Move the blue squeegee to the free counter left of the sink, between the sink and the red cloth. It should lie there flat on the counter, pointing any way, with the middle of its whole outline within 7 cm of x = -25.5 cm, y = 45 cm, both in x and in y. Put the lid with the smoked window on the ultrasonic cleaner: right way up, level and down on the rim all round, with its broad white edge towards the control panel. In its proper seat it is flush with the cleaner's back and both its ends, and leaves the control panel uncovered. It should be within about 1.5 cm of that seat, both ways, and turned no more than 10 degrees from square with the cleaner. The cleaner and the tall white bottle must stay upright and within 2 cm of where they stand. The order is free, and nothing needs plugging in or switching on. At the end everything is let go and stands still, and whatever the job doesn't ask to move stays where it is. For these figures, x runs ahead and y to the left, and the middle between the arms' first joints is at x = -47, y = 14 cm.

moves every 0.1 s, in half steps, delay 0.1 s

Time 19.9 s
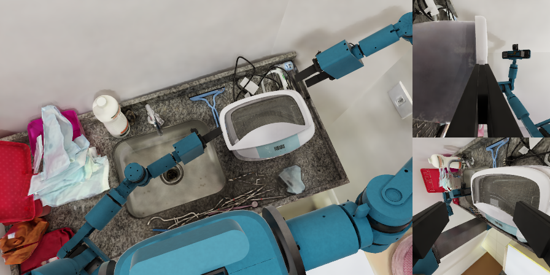C572 R570733368426564480561577518071e662698320 L509771341586493551493400497000e398768243

L518500504e526502498
L517500506e526502498
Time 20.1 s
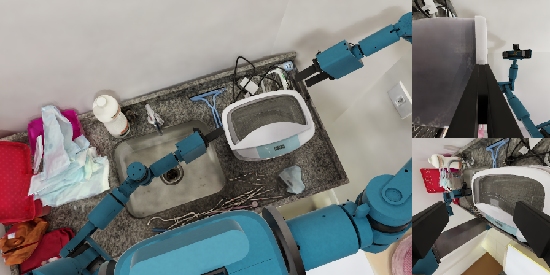C572 R570733368426564480561577518071e662698320 L511771342586493551494400496000e401768243

L515500505
L508500503
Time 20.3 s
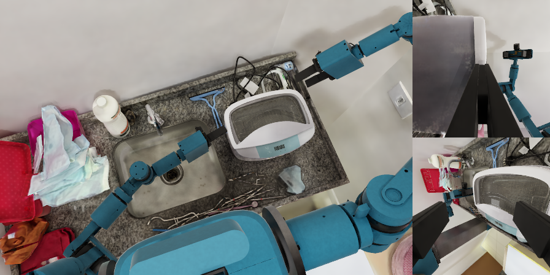C572 R570733368426564480561577518071e662698320 L513771342586493551494400496000e403768244

hold
hold
